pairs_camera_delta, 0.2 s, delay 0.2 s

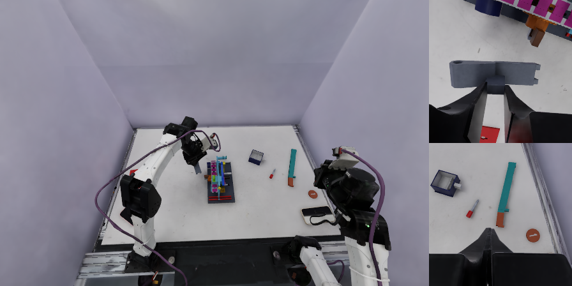R 384 102 629, 14 -49 86, 99 12 -10, 0. L -96 90 818, 37 48 80, 33 74 -59, 21. Camera 878, 0 -62 -79

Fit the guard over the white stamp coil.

R: position x=+1 y=-4 z=-2 rotation rx=+1.0 ry=+0.2 rz=+0.0 | L: position x=+68 y=+28 z=+7 rotation rx=+1.5 ry=+16.4 rz=+8.7 grip=-11
